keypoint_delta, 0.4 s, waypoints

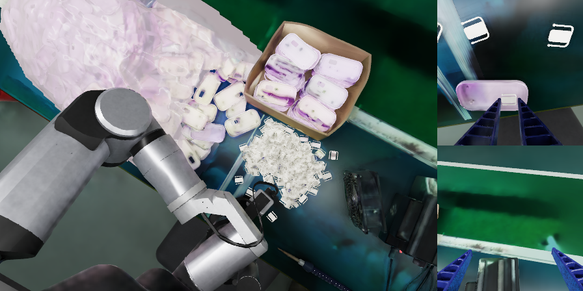R 371 510 -115, 30 57 76, 94 -2 -35, 103. L -104 740 -188, -6 100 -7, 73 0 -68, 24. Camera 754, -19 98 1, 98 19 0

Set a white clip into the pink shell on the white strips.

L502487501504501499497501505
